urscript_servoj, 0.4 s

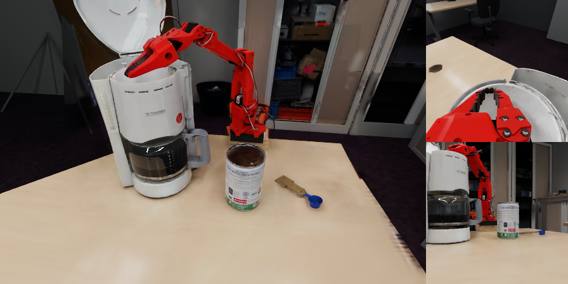R joints 46 -1 -31 55 -88, 203 -235 304, 64 -67 -38, -73 -69 -2, 11. Camera 631 7 453, -81 -15 -57, -17 99 -2
servoj([0.8083, -0.0149, -0.5341, 0.9530, -1.5290])
rq_move(231)

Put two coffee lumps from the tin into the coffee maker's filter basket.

servoj([0.8430, 0.0134, -0.5318, 0.9426, -1.5275])
rq_move(245)
